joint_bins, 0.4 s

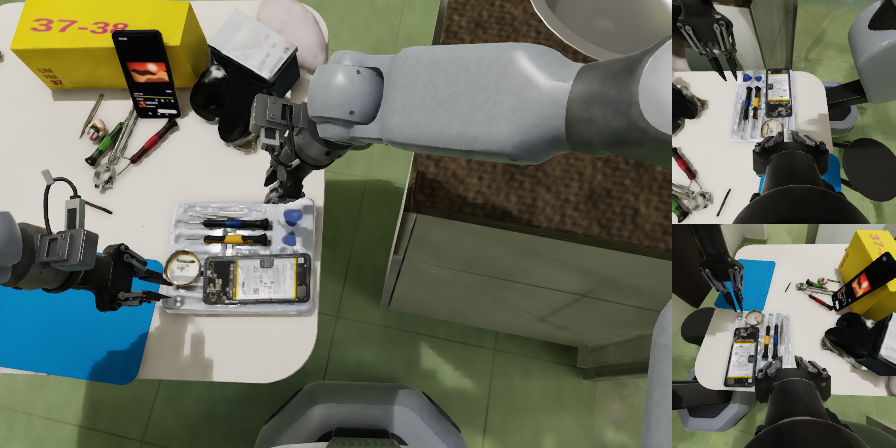R joints -138 -82 84 83 83 -26 -29, 454 152 71, -2 46 -89, 100 4 0, 29. L joints 94 45 -11 -116 -53 -14 24, 297 299 58, 1 -40 -92, -100 -2 0, 18. Camera 149 3 850, 31 5 -95, 3 -100 -4

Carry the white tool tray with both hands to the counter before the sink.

124 127 130 127 126 127 129 80 126 125 134 127 133 124 126 50
